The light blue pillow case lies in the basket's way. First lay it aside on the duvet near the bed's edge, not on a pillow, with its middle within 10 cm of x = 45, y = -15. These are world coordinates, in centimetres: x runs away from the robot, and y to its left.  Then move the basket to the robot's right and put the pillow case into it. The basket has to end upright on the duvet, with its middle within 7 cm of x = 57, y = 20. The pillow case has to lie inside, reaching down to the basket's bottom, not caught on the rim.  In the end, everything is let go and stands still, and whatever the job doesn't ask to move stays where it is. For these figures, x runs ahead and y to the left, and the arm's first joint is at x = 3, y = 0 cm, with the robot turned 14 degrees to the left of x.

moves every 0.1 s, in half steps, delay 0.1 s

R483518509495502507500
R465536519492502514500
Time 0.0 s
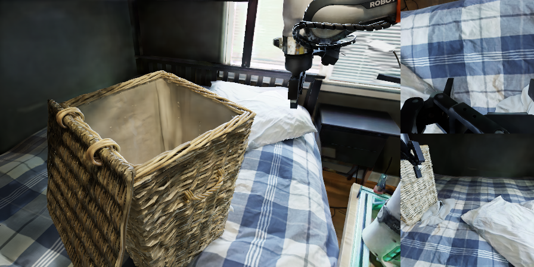C531 R582579428520598508454517413086e660499347

R447554529488504523500
R438566535483504526500
R434570537481504528500
R432570538483502528500
R428568537483502528500
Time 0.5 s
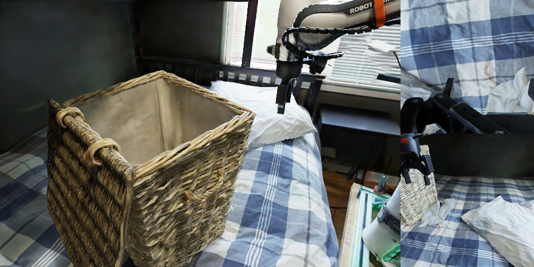C531 R573589433507600500450504413086e655498353

R425568535483500530500
R444546525488500521500
R443544523490500520500
R433544523490500522500
R421548526489500525500
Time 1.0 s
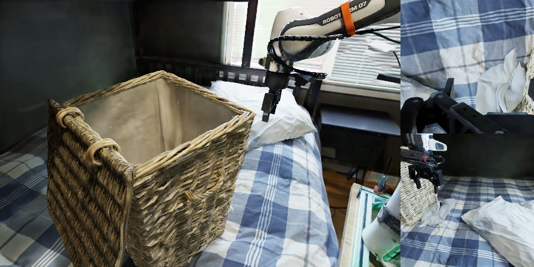C531 R563600437493599491449489415086e647497361

R440538524491498518500
R436540525491498516500
R427542524491500518500
R415546523490500522500
R433536521493500516500
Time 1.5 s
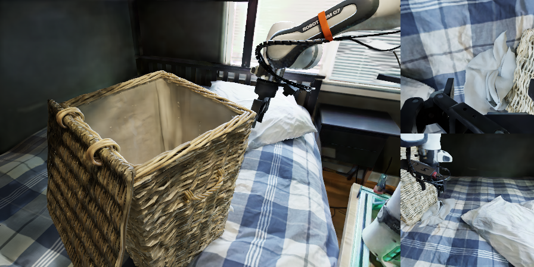C531 R552609439481597485450477416086e639498368

R431538522495498515500
R422540519495498515500
R412544517493500518500
R430534518494500513500
R428538516494500513500
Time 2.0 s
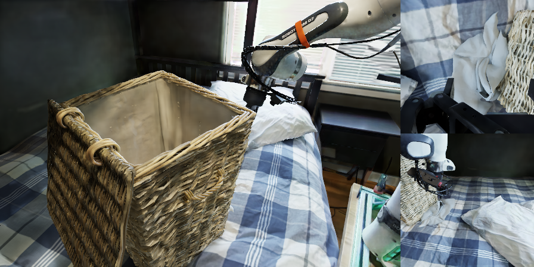C531 R540617440472594480452468418086e629500374

R419538514495500515500
R407542512495500517500
R425532511498498513500
R423536511498498511500
R416538510496500513500
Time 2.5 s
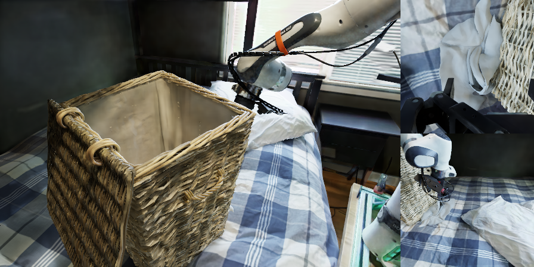C531 R529624440465591476454461420086e620504379

R404542509495500515500
R425534511498500513500
R427534512498500513500
R431530512498500513500
R431526512498500513500
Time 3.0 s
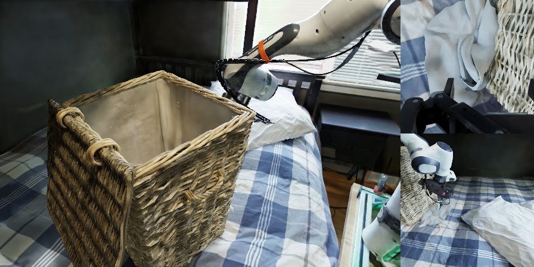C531 R517631438460587473457455422086e611509384

R437524512498500511500
R445522513500500510500
R454518513500500510500
R460514514500500508500
R464510515500500508500
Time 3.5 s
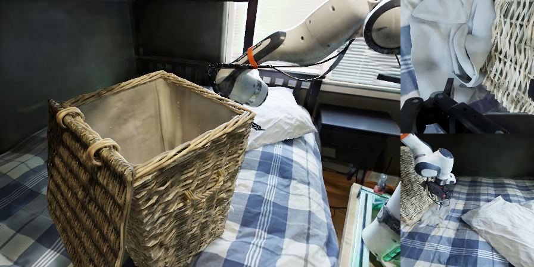C531 R509636438456585471458452423086e605513386

R466506515500500508500
R466506513500500508500
R468506512502500508500
R472506512502500508500
R476502511501500506500
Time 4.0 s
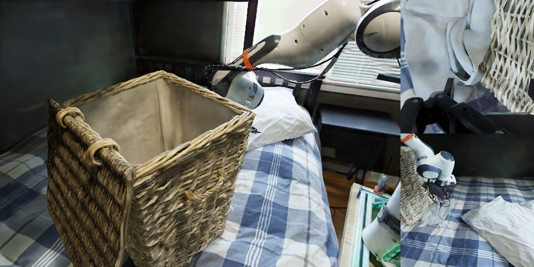C531 R505638438454584470459451423086e603515388

R482500512
R484498513
R486498513
R486496511
R490498510
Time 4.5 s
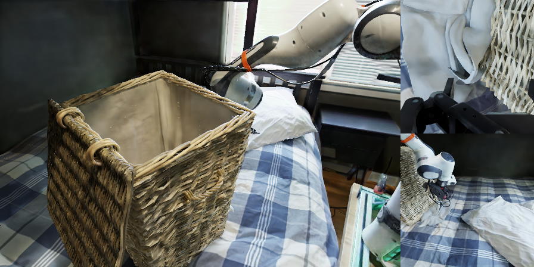C531 R504638438454583470460450423086e602516389

R493500505
R496502503
R498502500
hold
hold
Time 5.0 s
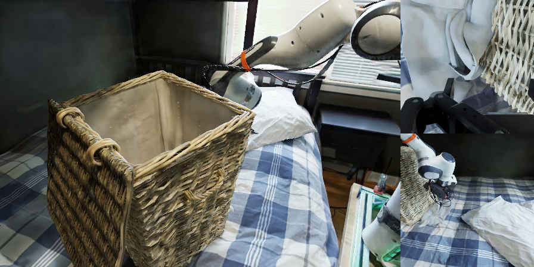C531 R502638439452583470461450423086e602517389

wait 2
R488520500505502503500
R475540499509502504500
R465566497515504505500
R456584494518504507500
R464570495513502504500
R464570495511502504500
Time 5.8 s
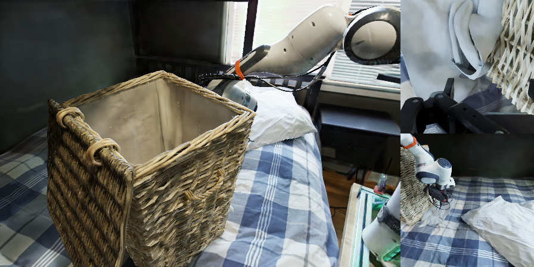C531 R497646439449583477461454421086e598520391

R465562501511502504500
R470548502509502502500
R474546501
R476540501
R478536500
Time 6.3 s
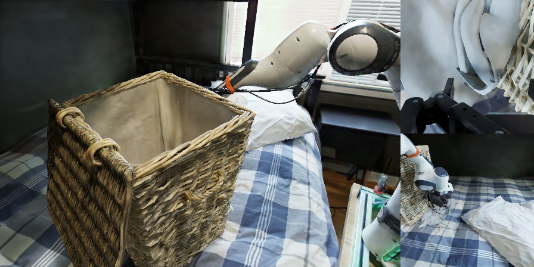C531 R493657438447583482460457419086e592527393

R480530500
R482526500
R484522499
R485520499
R485520499
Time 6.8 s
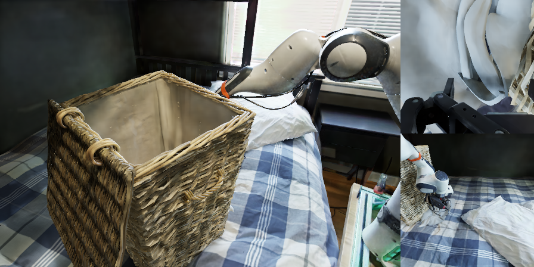C531 R490662438447583482460457419086e590531394

R487520498
R487520498
R489514498
R492508500
R494502499
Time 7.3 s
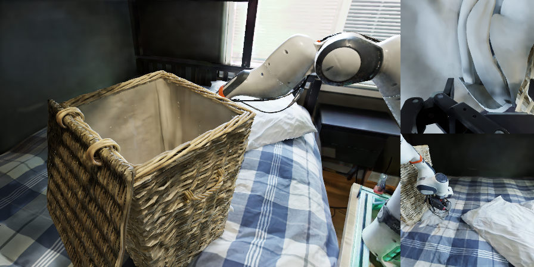C531 R489666438447583482460457419086e588534395

R494500499
R496500499
hold
hold
hold
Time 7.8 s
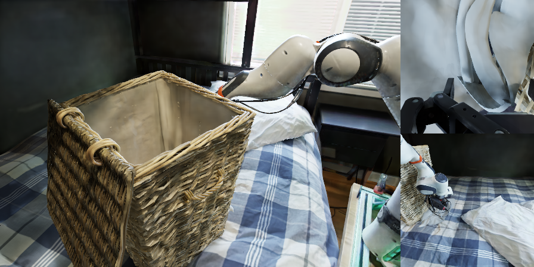C531 R488666437447583483460457419086e588534395

hold
hold
hold
hold
hold
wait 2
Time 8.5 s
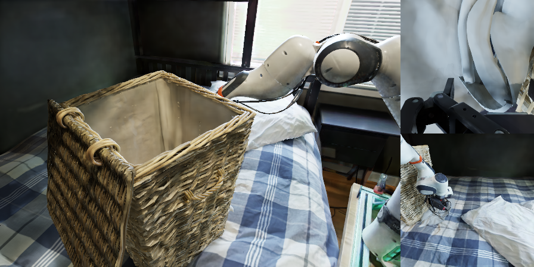C531 R488666438447583483460458419086e587534395

hold
R500500498500500502460
R500502500500500502460
R500502500500500500460
R502504500500500500460
R502502500500500500460
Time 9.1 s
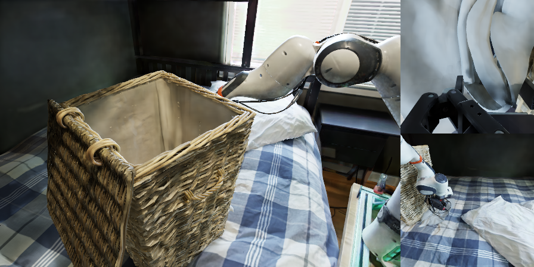C531 R488666437447583483460458418061e587534395

R500500500500500500460
R500498500500500500460
R500498500500500500461
R521488512500500500466
R541478524500500500466
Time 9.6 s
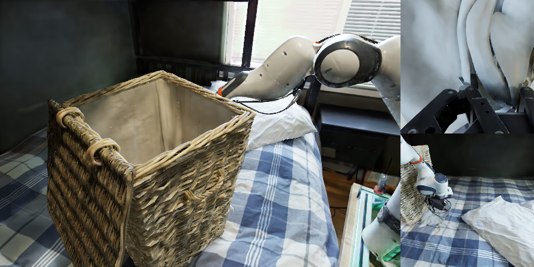C531 R488666437447583483460458418034e588534395

R567466538500500500466
R588456544
R583456527
R587448507496494501490
R590442492494490501490
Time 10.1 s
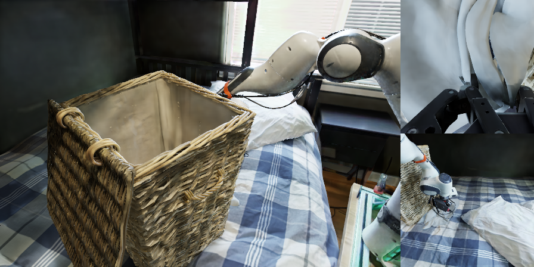C531 R497664447446583486459460418033e591531397

R591442486494490499490
R600440482494488499490
R608438477494486499490
R615438471494484499490
R594448469494488499490
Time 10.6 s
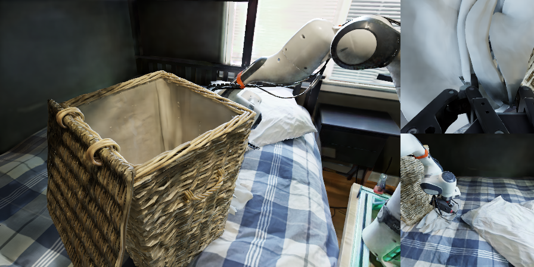C531 R510658449447583484462459417033e599524397

R596448469496488499490
R600448468496486499490
R610446466496484499490
R592452470496486499490
R595454473496486499490
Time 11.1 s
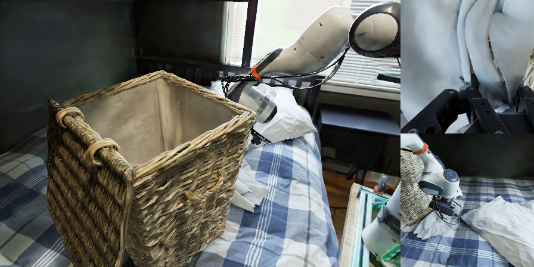C531 R524653449448583481466460415033e607517395

R599456473496486499490
R609456475494484499490
R591462474494488501490
R595464477494488501490
R599466476496486501490
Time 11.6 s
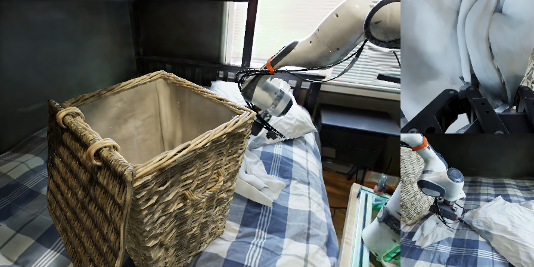C531 R538649450449583478471459413033e614512393

R608468479496484499490
R587470477496486499490
R590474480496488501490
R594478482496486501490
R605482485496486501490
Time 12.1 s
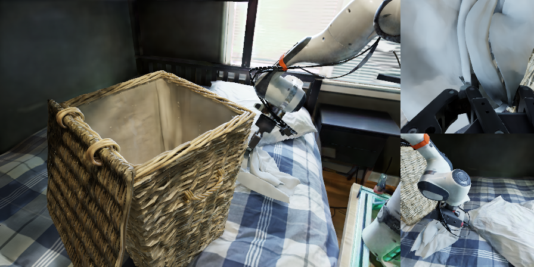C531 R553648452451583475476460412033e620509392

R586480483494488501490
R587482485494488501490
R589486487496488501490
R598490491496486499490
R581488486496488501490
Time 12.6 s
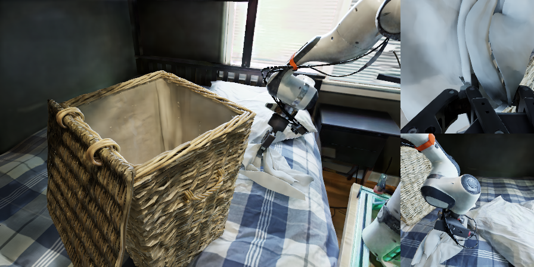C531 R568649455452584473480460411033e624508393

R581488488494488501490
R586492489494488501490
R596496491494486501490
R577496489494490501490
R576508491494490501490
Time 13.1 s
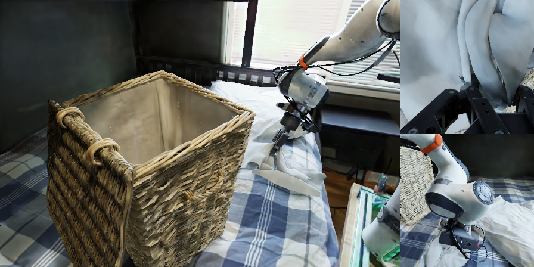C531 R582650458454584471485460410033e627509395

R576520493494488499490
R574526494494488499490
R562536496492490500490
R547538499492492500490
R533538500492492500490
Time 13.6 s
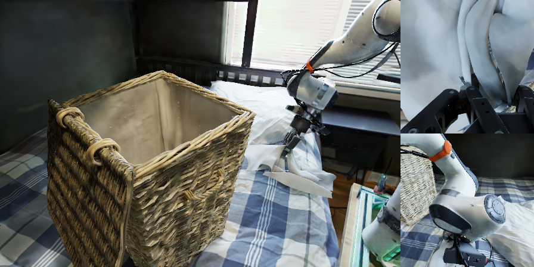C531 R595655459455584469488460409032e629510399

R522534500494494501490
R516528499494494501490
R512520498494496503490
R508516498
R504512499
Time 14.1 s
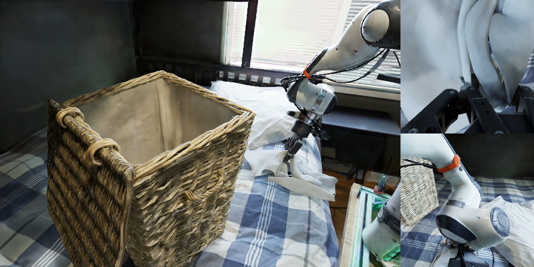C531 R599662460457584467490459409032e627514405

R502512500
R500512500
R500508498
hold
R499498496
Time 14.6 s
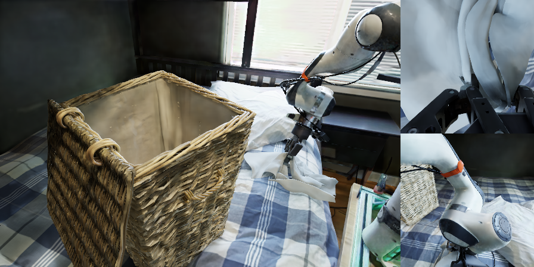C531 R600665461457584467491459409032e626516407

R499498496
R499498496
R499498496
R499498496
R499500494
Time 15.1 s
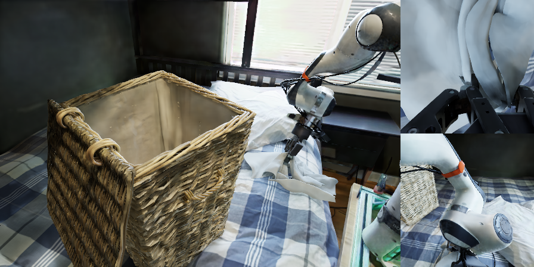C531 R600665461456583466491459409032e627517408

R499500494
R497500494
R497500494
R497500494
R497500494
R499500496
R499500496
R499500496
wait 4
R500500498500500498540
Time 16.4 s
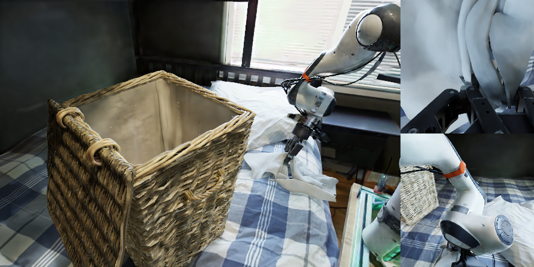C531 R599664460455582465491458410032e627517408

R500498500500500498540
R502496500500500498540
R503492504502502498540
R510466510503504495538
R515440515503504495530
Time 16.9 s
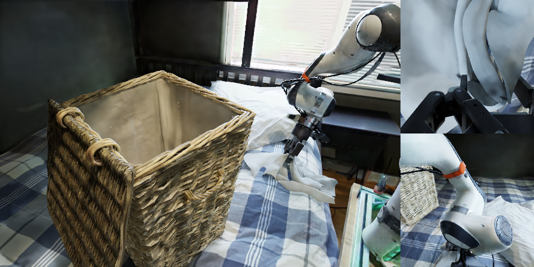C531 R599665460455582465492457410060e628516408

R522398518504508491521
R526360519508510488513
R507338503511514484505
R484328481513518481500
R456338452512522479500
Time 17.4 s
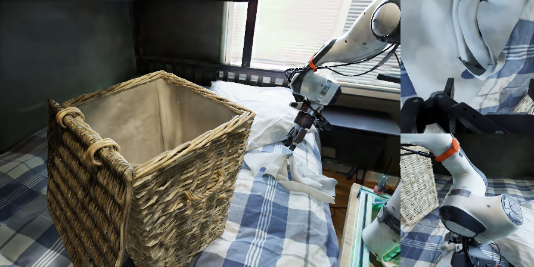C531 R600649464458585469484459410086e631510399

R438352435514524477500
R431366430517526474500
R429374430519526474500
R428378435522526475500
R431378438522526475500
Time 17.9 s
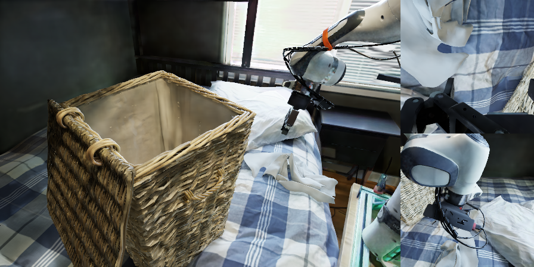C531 R586624454467592477467466412086e639499375

R432378444520526478500
R433378448520526480500
R435378448517524480500
R437376447515522481500
R436370453513520481500
